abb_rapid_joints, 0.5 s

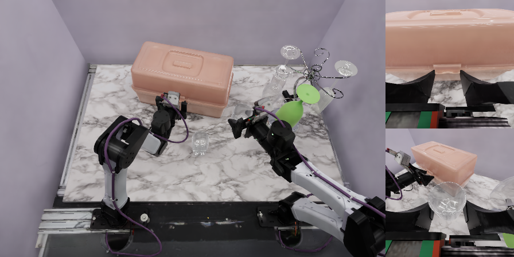R joints 28 56 27 23 0 0, 311 -133 215, 88 47 -10, 48 -88 0, 68. L joints -29 114 41 72 -15 0, 455 101 115, 97 -25 0, -25 -97 -1, 69. Camera -164 56 955, 50 -2 -87, -2 -100 2
T_ROB_R: MoveAbsJ [28.0,55.7,26.7,23.5,0.2,-0.3], vmax, fine, tool0;
T_ROB_R: g_MoveTo 68.4;
T_ROB_L: MoveAbsJ [-29.5,113.5,41.4,72.5,-14.9,0.3], vmax, fine, tool0;
T_ROB_L: g_MoveTo 69.3;

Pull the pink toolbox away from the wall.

T_ROB_R: MoveAbsJ [28.0,55.9,26.7,23.5,0.2,-0.3], vmax, fine, tool0;
T_ROB_R: g_MoveTo 27.9;
T_ROB_L: MoveAbsJ [-29.9,98.6,29.6,63.6,-15.0,-1.3], vmax, fine, tool0;
T_ROB_L: g_MoveTo 28.3;
